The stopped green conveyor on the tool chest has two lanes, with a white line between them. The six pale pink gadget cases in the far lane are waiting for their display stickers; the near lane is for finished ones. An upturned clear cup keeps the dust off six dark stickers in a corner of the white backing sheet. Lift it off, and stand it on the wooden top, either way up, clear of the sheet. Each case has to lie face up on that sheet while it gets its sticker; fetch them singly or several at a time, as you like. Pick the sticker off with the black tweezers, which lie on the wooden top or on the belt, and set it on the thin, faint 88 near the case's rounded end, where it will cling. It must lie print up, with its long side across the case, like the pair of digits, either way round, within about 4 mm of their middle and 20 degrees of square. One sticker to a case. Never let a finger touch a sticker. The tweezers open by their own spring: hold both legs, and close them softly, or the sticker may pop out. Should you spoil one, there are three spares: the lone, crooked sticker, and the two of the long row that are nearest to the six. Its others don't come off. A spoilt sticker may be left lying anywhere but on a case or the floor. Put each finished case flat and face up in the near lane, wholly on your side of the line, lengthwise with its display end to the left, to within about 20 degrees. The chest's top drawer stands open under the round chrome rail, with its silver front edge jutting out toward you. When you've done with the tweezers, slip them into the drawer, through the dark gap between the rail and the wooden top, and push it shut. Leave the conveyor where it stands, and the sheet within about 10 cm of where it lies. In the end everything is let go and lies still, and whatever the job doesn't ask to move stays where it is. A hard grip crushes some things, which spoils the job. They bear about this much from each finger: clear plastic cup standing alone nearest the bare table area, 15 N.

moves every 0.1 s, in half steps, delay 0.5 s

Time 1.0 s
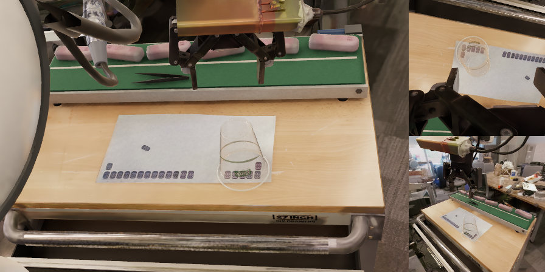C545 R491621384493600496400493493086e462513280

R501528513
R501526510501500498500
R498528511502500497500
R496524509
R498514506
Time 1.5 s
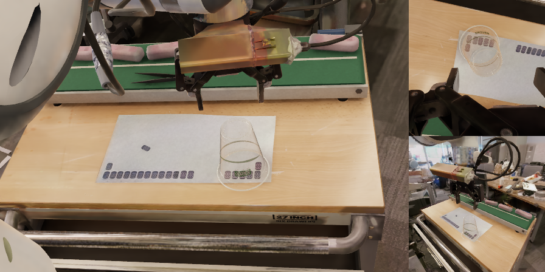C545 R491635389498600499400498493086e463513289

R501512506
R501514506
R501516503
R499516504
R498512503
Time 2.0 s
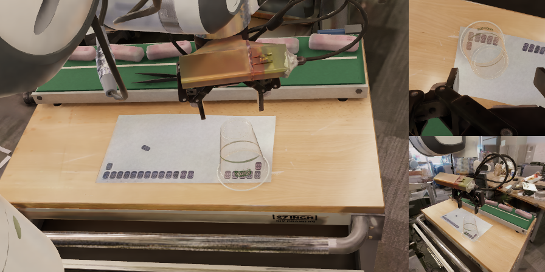C545 R491640391499600500400499493086e463513294

R499506502
hold
hold
hold
R499514502
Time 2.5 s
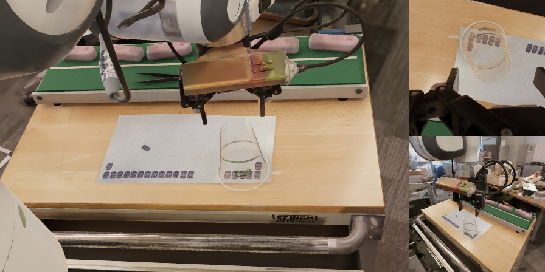C545 R491643391500600500400499493086e464514296

R499526502
R501548503
R502558504
R501558503
R501550503
R501526503
R501516503
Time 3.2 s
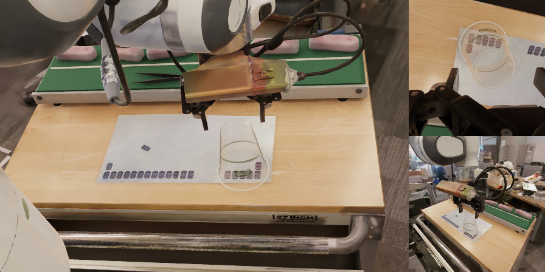C545 R491648391499600500400499493086e464514300

R499512502
R499512502500500500479
R499508502501500498479
R499500502500500500481
R500500500500500500490
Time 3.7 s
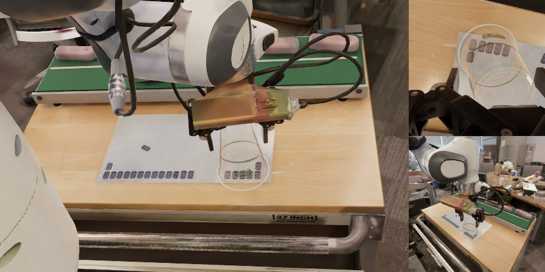C545 R491659392499600500400499493086e465516308

hold
hold
R499494497
R499486497
R501474498
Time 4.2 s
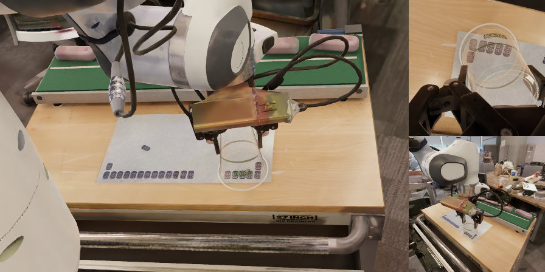C545 R491660392500600500400500493066e465516309

R500466500
R500470500
R500476500
R502488501
R502494501
hold
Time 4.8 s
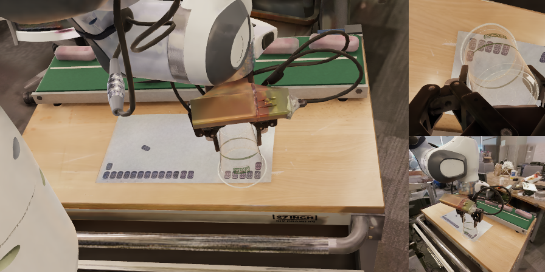C545 R491655392499600500400499493065e465516306

hold
R514498500498508499500
R527498496498518499500
R545500494500526500500
R552502494500532500500
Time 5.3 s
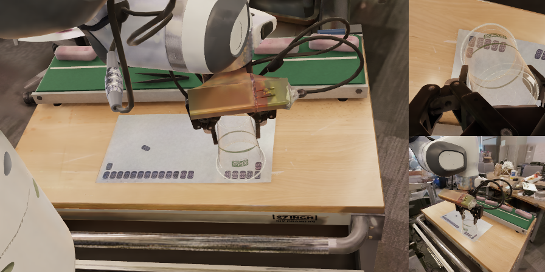C545 R491653392499600500400499493065e465515304

R557500494500536500500
R558500496500536500500
R558500493500536500500
R560502492500538500500
R558502493500538500500
R559500494500538500500
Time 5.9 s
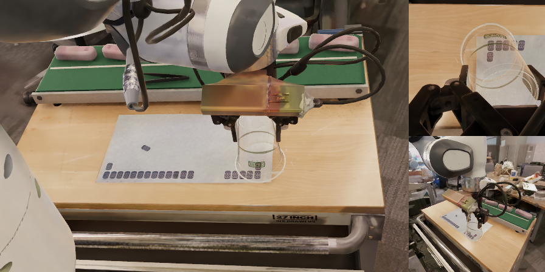C545 R502653390500600500402500520065e467515304

R559500494500538500500
R559500494500536500500
R554502495500534500500
R545504497500530500500
R530504498500520500500
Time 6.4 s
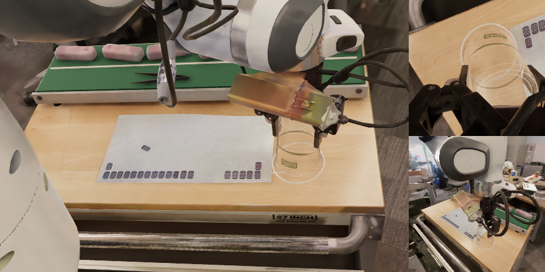C545 R518653387500600500416500554065e470517307

R520512499500514500500
R517516499500510500500
R516518501500508500500
R513514502502508501500
R506512502
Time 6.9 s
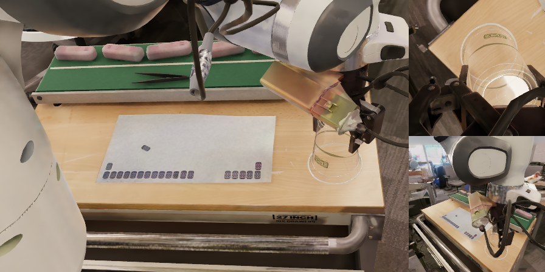C545 R531654385501600500434500576065e473518311

R503514502
R501516503
R501516503
R501510503
R501504503500500500521
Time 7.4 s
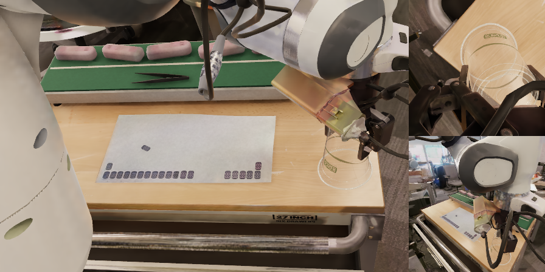C545 R535657384500600500441500580065e475520314

R501502503500500500521
R501502503500500500519
R501500503500500500510
hold
hold
